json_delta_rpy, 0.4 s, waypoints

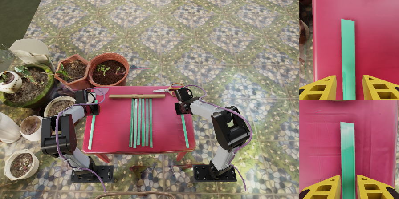R 356 -174 23, 37 0 -93, 5 -100 2, 14. L 361 350 20, 44 0 -90, 1 -100 1, 26. Camera -92 9 995, 47 1 -88, -1 -100 -1

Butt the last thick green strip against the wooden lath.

{"right": {"position": {"x": 3.0, "y": 64.5, "z": 41.8}, "rotation": {"roll": 3.2, "pitch": -3.5, "yaw": -2.3}, "grip": 0.00}, "left": {"position": {"x": 2.3, "y": 0.7, "z": -1.6}, "grip": 0.27}}
